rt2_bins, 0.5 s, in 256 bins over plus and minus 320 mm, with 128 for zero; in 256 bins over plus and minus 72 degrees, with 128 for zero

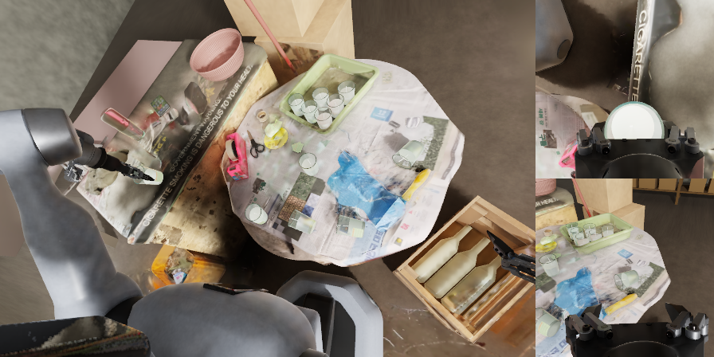R 299 -458 307, 76 29 -58, 35 -94 0, 90. L 399 567 285, 8 -6 -100, 29 96 -3, 70. Camera 151 -217 868, 36 40 -84, 17 -91 -37

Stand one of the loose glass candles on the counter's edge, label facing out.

0 128 128 128 128 128 128 0 88 174 118 140 157 121 122
